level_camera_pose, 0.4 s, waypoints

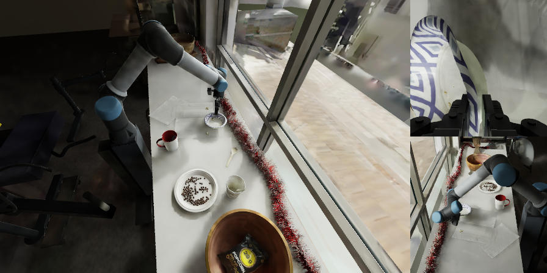R 81 780 852, -12 62 -78, 10 79 61, 11. Camera 836, 0 77 64, 100 0 0
R520695463488562422510579561011

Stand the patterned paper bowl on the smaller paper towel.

R520691463488562422510579561011
